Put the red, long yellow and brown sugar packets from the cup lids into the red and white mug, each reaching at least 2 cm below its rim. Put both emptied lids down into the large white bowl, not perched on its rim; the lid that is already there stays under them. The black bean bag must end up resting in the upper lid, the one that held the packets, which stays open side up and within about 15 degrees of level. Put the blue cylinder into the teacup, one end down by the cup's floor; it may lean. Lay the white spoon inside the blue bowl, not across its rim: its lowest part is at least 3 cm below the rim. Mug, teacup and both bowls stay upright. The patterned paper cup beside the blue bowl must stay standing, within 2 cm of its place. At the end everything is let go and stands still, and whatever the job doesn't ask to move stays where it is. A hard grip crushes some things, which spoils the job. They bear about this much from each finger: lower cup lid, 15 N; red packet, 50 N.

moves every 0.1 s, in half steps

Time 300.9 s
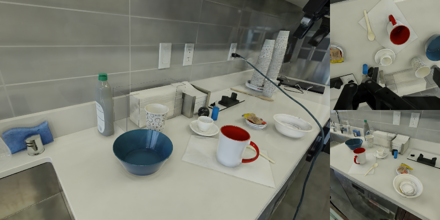C525 R583504366472595516416484448088e664457254

R509522519499500497464
R517542539499500493464
R524560557498500490467
R528570572499498488477
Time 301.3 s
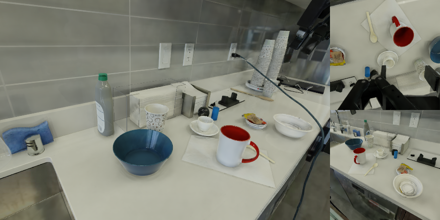C525 R585510369475596514416485449061e663455257

R532574579501498489486
R534572579501498489500
R534570579501498489500
R537570578501496489500
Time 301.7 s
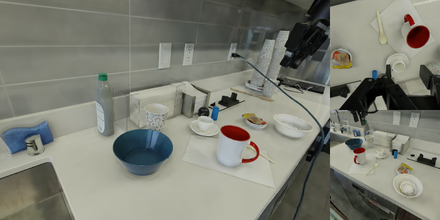C525 R588521378479597512415488449051e658450264

R535568578501496489500
R537568578501496487500
R536568580501496487500
R536566580501496487500
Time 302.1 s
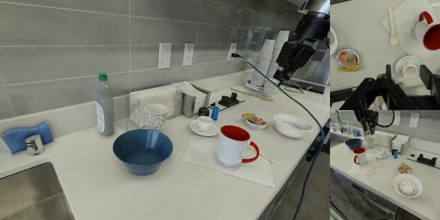C525 R592531387484598511415492448051e653445273

R535566582501496487500
R535564586500498487500
R535562586500498487500
R534564588500496487500
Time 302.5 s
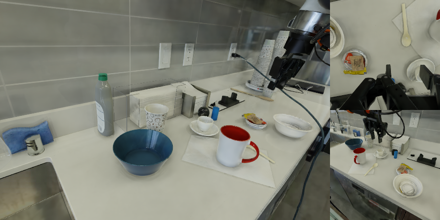C525 R596541395488599510414495448051e647443282

R536564589500496487500
R537564587501496487500
R537566587501496487500
R536566589501496487500
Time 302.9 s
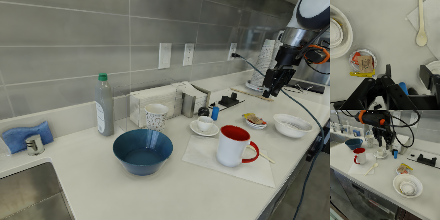C525 R600552405494599508415499448051e639441295

R537564587500496487500
R536566589500496487500
R536566589500496487500
R534566588501496487500
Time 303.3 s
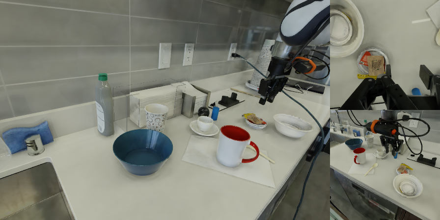C525 R605562414500600507415504448051e631442308

R533568587500496487500
R531568587499496488500
R528562583501496489500
R521548569501496494500
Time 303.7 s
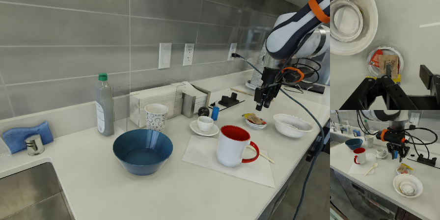C525 R609572423507600506416509447051e624446319

R515542558
R512538545501498498500
R509532539
R508530535
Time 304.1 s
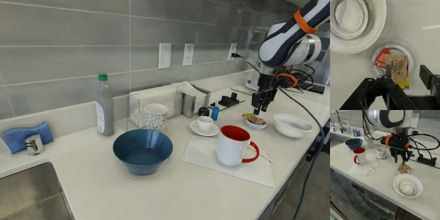C525 R611579427509599505416510446051e621449326

R506524531
R506520529
R505516527
R504514526
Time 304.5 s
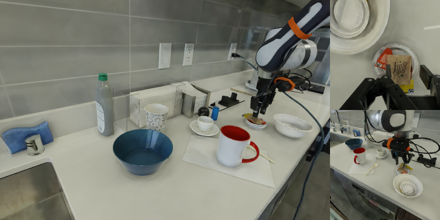C525 R611582429510599505416511446051e619451329

R504514526
R502512525
R501508522
R500502520
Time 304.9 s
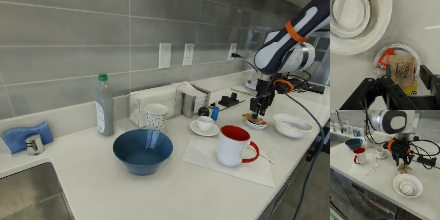C525 R612585430510599505416511446051e618452331

R498498519
R499496517
R498498514
R498500508
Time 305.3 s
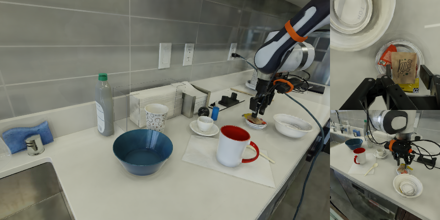C525 R612584432508599506417510446051e618452331

R498502504
hold
hold
hold
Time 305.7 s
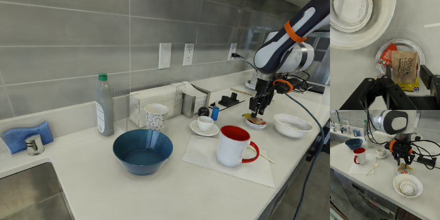C525 R612585432508599506417510446051e618453332

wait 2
R498508499
R496516500
R496518500
R498522499
R500522500
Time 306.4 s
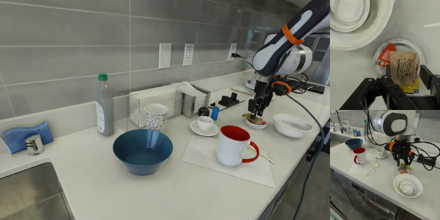C525 R611587432508599506417510446051e617454333

R500520500
R500518500
R500516500
R500514500
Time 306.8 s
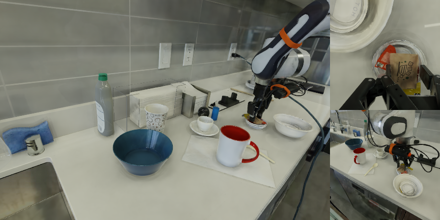C525 R611590432508599506417510446051e617455334

R500510500
R500506500
hold
hold
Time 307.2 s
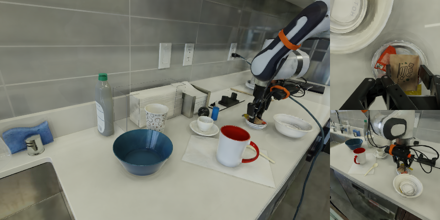C525 R611591432508599506417510446051e616455335

hold
hold
R500500500501500498460
R500500500501500498460
R500500500501500498460
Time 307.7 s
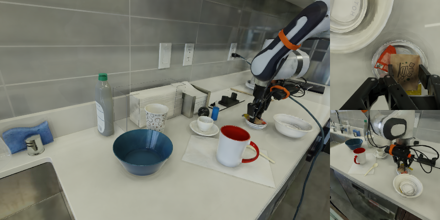C525 R611591432508599506417510446045e616455335

R501500498501500498460
R501500498501500498460
R501500498501500498460
hold
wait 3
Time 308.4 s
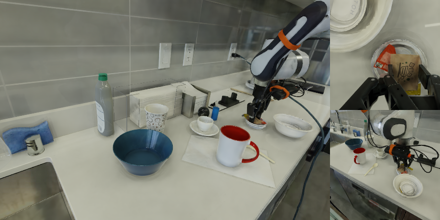C525 R611591433508599506417510445045e616455335

R503488497
R503476497
R503448497
R502420496
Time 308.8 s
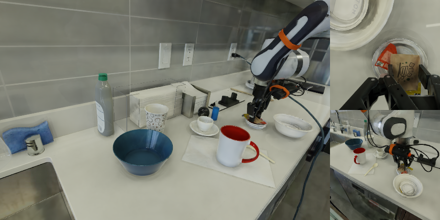C525 R611589433509599508417512445045e617454334

R502400495
R503392488
R503416484495504502490
R504444482493504501490
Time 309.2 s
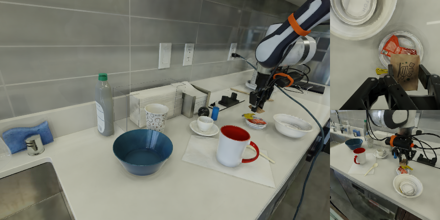C525 R610577434508599509417512445045e620451329

R504470482494502499490
R505486485494502499490
R504490486494502499490
R504490486494502499490
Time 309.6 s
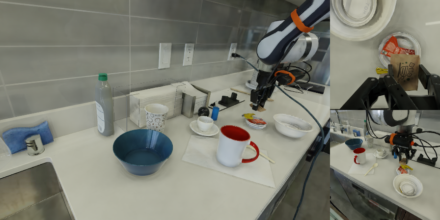C525 R611576433508599508417511446045e620450328

R503488488
R501488494
R499490497
R500494500
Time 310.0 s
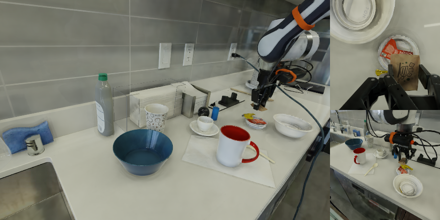C525 R611575432509599506417511446045e621450327

hold
hold
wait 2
R483492479502510501490
R465482456506518501490
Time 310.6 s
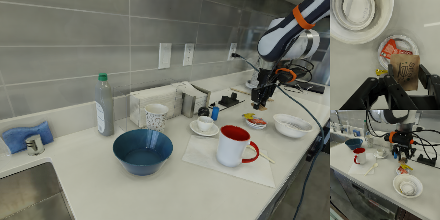C525 R611574432509599506416511447045e621450327

R450472435508524502490
R457474436507520503490
R457470430508522506490
R459470426510524507490
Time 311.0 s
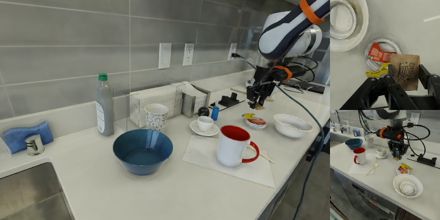C525 R603571426510599508411512457045e622447320

R453468419510528507490
R461476432508520506490
R457474430510520507490
R455472426511524505490
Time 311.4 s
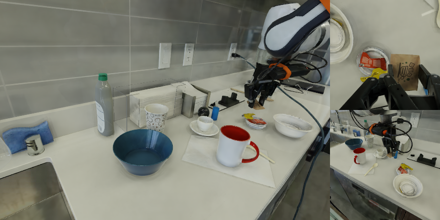C525 R597566416510599511405512471045e627443311

R448470421513528506490
R456476434510520507490
R456474432508520506490
R458472428508524506490
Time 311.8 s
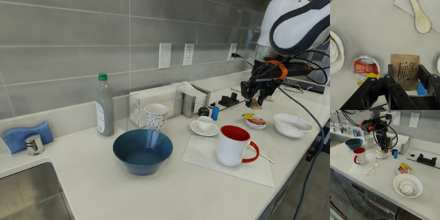C525 R589562407509599514402512483045e631442304

R453468421511528505490
R462474434509520504490
R460472429509520504490
R461472427509524504490
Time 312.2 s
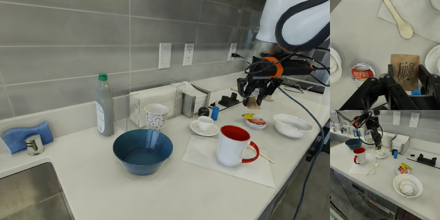C525 R582558398510598517401510496045e634441297

R454470422509528504490
R464476435507520503490
R464476435507520503490
R463474432507524503490
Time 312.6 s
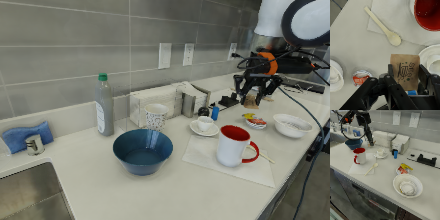C525 R576554390510598519401509507045e637441292

R457472425509528504490
R465478438507520503490
R462478434509522504490
R461480432509526504490
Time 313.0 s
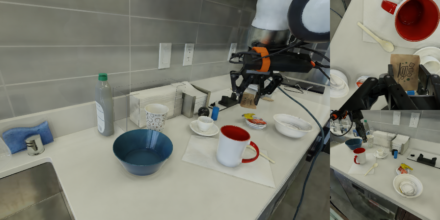C525 R569549381511597522402507521045e639441286

R457480425509530504490
R456510427511534505490
R460542433511538505490
R473552448509530504490
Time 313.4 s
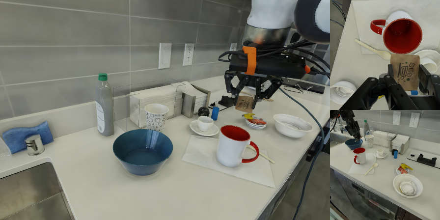C525 R563549372514596525407504536045e639441283

R485572471507524503490
R490580493505516504490
R493586506505512504490
R492578507502508505490
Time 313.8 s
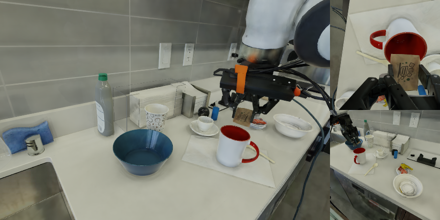C525 R562557368517595527411502546045e636441284

R490570507502504505490
R489558506
R489550506
R489544504
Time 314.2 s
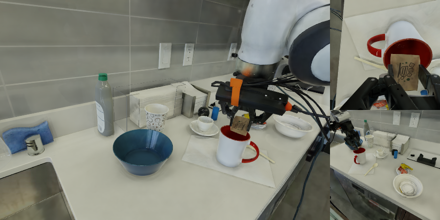C525 R562564368517595527413502549045e632441288

R488540501
R488538501
R488536501
R490536502
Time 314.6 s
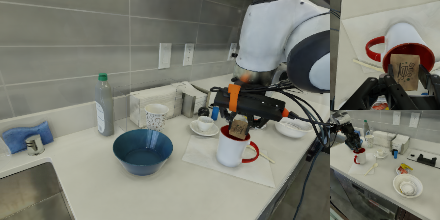C525 R562568368517595527413502549045e630441290

R490532502
R490528502
R489522499
R489518499
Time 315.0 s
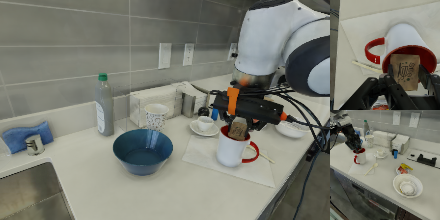C525 R562570369517595527413502549045e629441291

R489516499
R491516500
R493514501
R496510500
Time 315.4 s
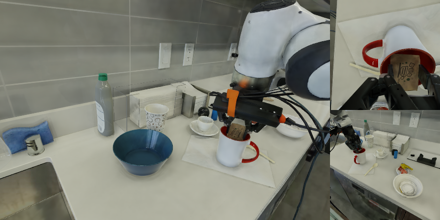C525 R561571368515595527412500548045e628441291

R497506501
hold
hold
hold
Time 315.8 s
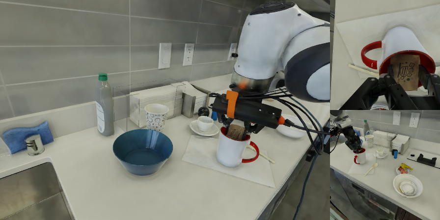C525 R561572369515595527412500548045e628441292

hold
R500498500500500500514
R500498500500500500507
R500498500500500500507
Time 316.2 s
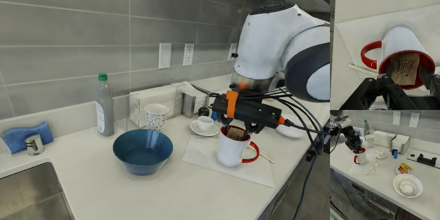C525 R561572369515595527412500548051e628441292

hold
hold
hold
hold
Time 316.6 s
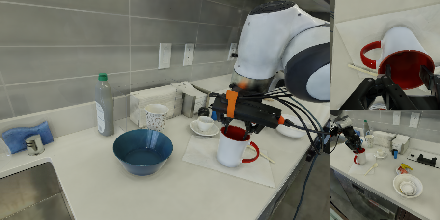C525 R561572369515595527412500548052e628441291

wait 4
R506454505
R510408511
R528414535494506504474
R542436552490510508474
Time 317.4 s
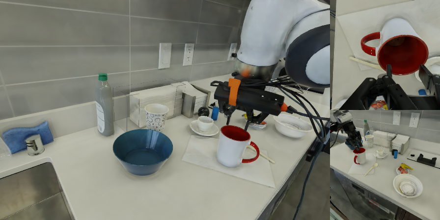C525 R562564372514595528413498550044e631441289

R556470565483512512477
R546494549483508508486
R542508552483508508500
R537516559484508510500
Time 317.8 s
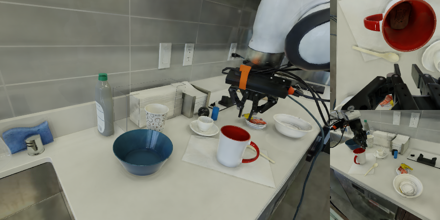C525 R570561380512597523416498555026e634441288

R539522568481510513500
R527520561486506511500
R528522568485506513500
R527524572485508513500
